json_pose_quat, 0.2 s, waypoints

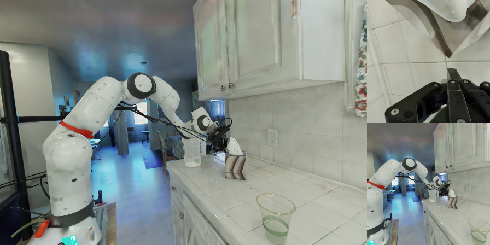R 789 131 107, 52 -13 -85, -81 24 -53, 0. Camera 141 -602 388, 44 90 -7, 89 -44 -7
{"arm": {"position": [0.789, 0.131, 0.107], "rotation": [0.175, -0.580, 0.766, -0.214], "gripper": 0.000}}

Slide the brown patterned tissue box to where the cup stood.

{"arm": {"position": [0.791, 0.125, 0.105], "rotation": [0.174, -0.571, 0.771, -0.222]}}
